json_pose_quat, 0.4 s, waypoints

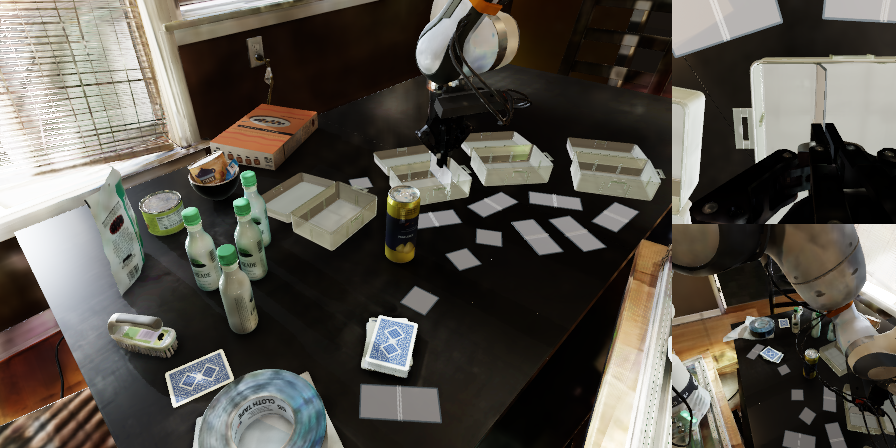R 519 -321 78, -4 -1 -100, 64 77 -3, 5. Camera 195 495 546, 49 -63 -60, -80 -60 -3
{"arm": {"position": [0.519, -0.321, 0.078], "rotation": [0.019, -0.340, -0.940, 0.011], "gripper": 0.005}}

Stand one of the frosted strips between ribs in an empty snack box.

{"arm": {"position": [0.521, -0.322, 0.074], "rotation": [0.019, -0.340, -0.940, 0.010], "gripper": 0.000}}
